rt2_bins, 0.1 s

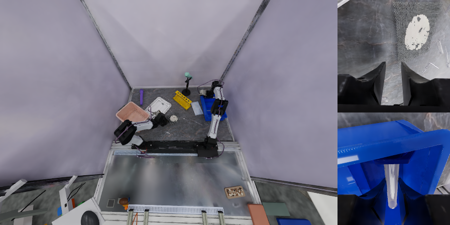R 553 -413 45, 30 19 -93, 95 -4 30, 19. L 230 67 38, 53 -35 -77, 32 -76 56, 27. Camera -164 12 955, 49 4 -87, 1 -100 -4

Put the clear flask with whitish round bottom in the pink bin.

0 128 128 128 128 128 128 255 129 125 123 126 130 127 177
